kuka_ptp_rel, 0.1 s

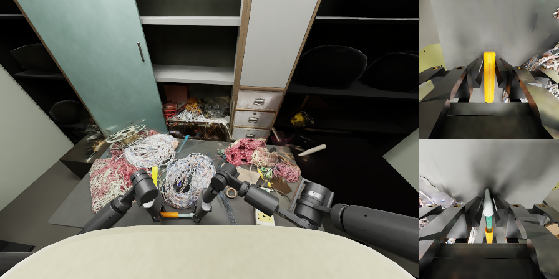R joints -53 105 34 -58 33 75 144, 385 74 21, 1 32 -95, -100 2 0, 18. L joints -97 -91 138 -105 -6 111 -140, 387 241 22, -1 -1 -100, 100 -1 -1, 21. Torso joints 185. Base. Camera 115 -1 800, 73 0 -68, 0 -100 0

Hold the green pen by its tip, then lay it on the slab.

R: PTP_REL {A1 -0.06, A2 0.00, A3 0.15, A4 -0.03, A5 -0.13, A6 0.07, A7 -0.11}
R: GRIP(0.0)
L: PTP_REL {A1 0.11, A2 0.56, A3 -0.39, A4 -0.50, A5 -0.20, A6 0.01, A7 0.43}
L: GRIP(10.7)
